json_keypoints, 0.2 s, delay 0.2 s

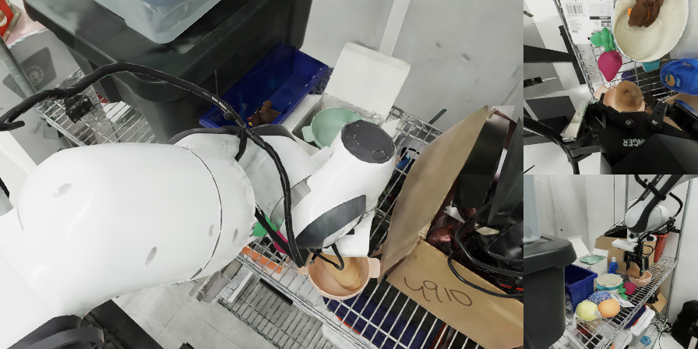R 667 -181 68, -2 2 -100, 98 -18 -2, 84. Camera 354 -291 856, 38 33 -86, 66 -75 0
{"arm": {"points": [670.1, -183.0, 188.1, 616.2, -171.9, 69.5, 718.6, -190.1, 66.9]}}

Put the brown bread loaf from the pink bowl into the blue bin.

{"arm": {"points": [671.9, -184.9, 182.0, 641.9, -179.9, 61.9, 702.5, -188.9, 62.1]}}
